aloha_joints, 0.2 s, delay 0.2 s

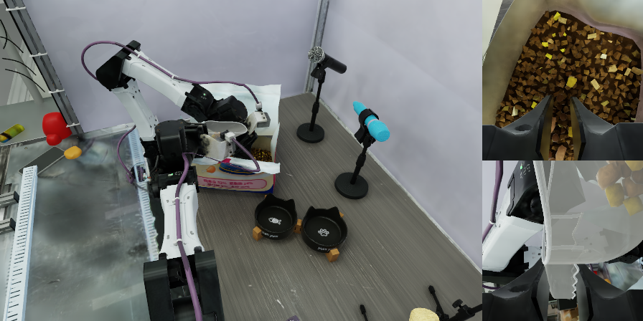R joints 81 71 55 5 20 85, 84 117 315, 46 87 -19, 4 -23 -97, 26. L joints -37 72 45 -22 -21 -22, 280 154 118, 69 -8 -72, -12 -99 -1, 16. Camera 8 -529 843, 24 65 -72, 94 -34 0
[-0.643, 1.261, 0.784, -0.389, -0.369, -0.383, 0.18, 1.420, 1.247, 0.955, 0.090, 0.342, 1.486, 0.30]

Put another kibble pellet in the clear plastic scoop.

[-0.631, 1.269, 0.774, -0.366, -0.359, -0.374, 0.17, 1.420, 1.247, 0.955, 0.090, 0.342, 1.486, 0.00]
